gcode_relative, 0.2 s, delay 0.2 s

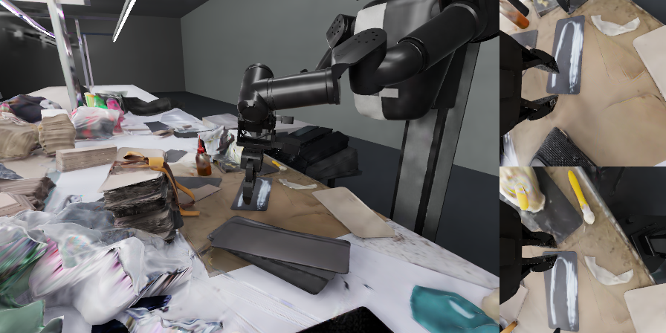R 357 -257 32, 6 12 -99, 44 89 14, 14. L 474 -18 32, 1 -19 -98, 43 89 -17, 54. Camera 724 773 411, -29 -90 -32, -95 31 0

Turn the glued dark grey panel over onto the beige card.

T1 G91 G1 X0.3 Y-0.9 Z-5.8 A0.0 B0.0 C0.0 S11.7
T2 G91 G1 X0.3 Y-0.2 Z-5.6 A-0.2 B0.1 C0.0 S53.5
